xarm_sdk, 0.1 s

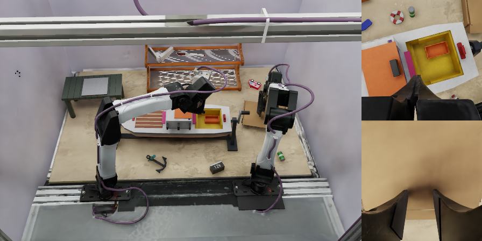R 363 -403 57, 46 -11 -88, -24 -97 0, 40. L 248 -70 239, 75 -25 -62, -31 -95 1, 0. Camera -638 29 1172, 66 -2 -75, -4 -100 0
right.set_servo_cartesian([362.9, -403.0, 56.8, 180.0, -28.0, -14.1])
right.set_gripper_position(393)
left.set_servo_cartesian([248.1, -70.3, 239.2, 179.5, -51.9, -17.8])
left.set_gripper_position(0)

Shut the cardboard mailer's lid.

right.set_servo_cartesian([361.9, -403.4, 54.1, 180.2, -28.4, -14.2])
right.set_gripper_position(386)
left.set_servo_cartesian([248.1, -70.3, 239.1, 179.5, -51.9, -17.8])
